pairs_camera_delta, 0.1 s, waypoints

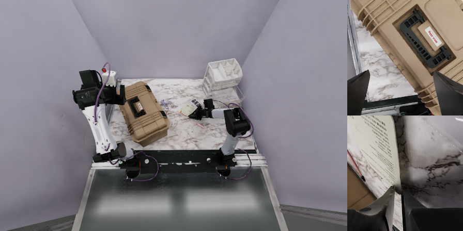R 141 3 1077, -60 1 80, 58 70 42, 8. L -310 -94 719, 10 -26 96, 99 14 -7, 86. Camera 953, 1 -49 -87

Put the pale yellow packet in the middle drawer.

R: position x=+7 y=-1 z=-7 rotation rx=-0.4 ry=+2.8 rz=+0.4 grip=-8 | L: position x=+0 y=+1 z=+1 rotation rx=+0.0 ry=-0.1 rz=+0.0 grip=+1
